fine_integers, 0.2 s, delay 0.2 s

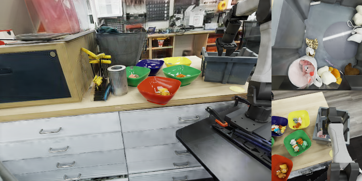R 330 -222 146, 31 -18 -93, -56 -83 -3, 33. Camera -182 564 386, 82 -33 -48, -41 -91 -6
32994,-22154,14562,28806,-8851,5490,3293

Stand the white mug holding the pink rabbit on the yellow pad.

33855,-22532,13848,28542,-9015,5268,3294
